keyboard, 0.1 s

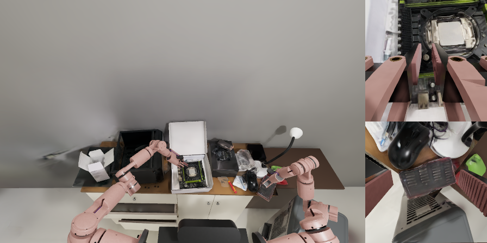R 523 1047 508, 2 95 31, 78 -21 59, 81. L 19 1144 662, 61 79 2, 3 0 -100, 14. Camera 1201, 0 72 69, 100 1 0

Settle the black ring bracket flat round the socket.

L> r5 z2
